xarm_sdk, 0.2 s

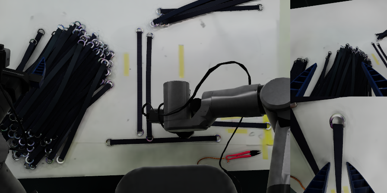R 273 -137 13, -1 -18 -98, 100 -10 1, 36. L 431 321 250, 78 -22 -59, -25 -97 2, 102. Camera 144 8 1172, 18 -1 -98, -4 -100 0
right.set_servo_cartesian([272.7, -137.1, 12.7, 179.6, 10.6, 84.3])
right.set_gripper_position(296)
left.set_servo_cartesian([431.4, 320.8, 250.2, 177.7, -53.9, -12.7])
left.set_gripper_position(850)

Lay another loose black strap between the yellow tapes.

right.set_servo_cartesian([272.5, -136.9, 12.6, 179.7, 10.7, 84.4])
right.set_gripper_position(303)
